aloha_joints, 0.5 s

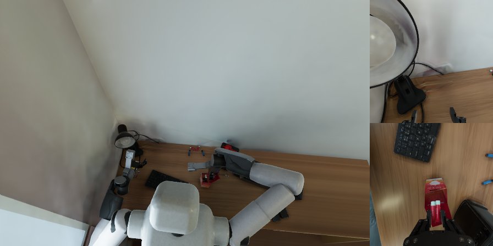R joints 122 46 -132 -121 55 51 39, 323 -152 173, 4 5 -100, 100 2 4, 19. L joints 31 30 -11 -128 -34 41 3, 401 293 127, 81 -10 -58, -13 -99 0, 70. Camera -89 -8 1362, 54 2 -84, 9 -100 3
[0.544, 0.527, -0.186, -2.240, -0.588, 0.723, 0.054, 1.00, 2.131, 0.811, -2.305, -2.115, 0.959, 0.887, 0.673, 0.28]

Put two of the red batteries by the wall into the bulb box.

[0.544, 0.527, -0.186, -2.240, -0.588, 0.723, 0.054, 1.00, 2.033, 0.801, -2.294, -2.095, 0.937, 0.885, 0.611, 0.21]
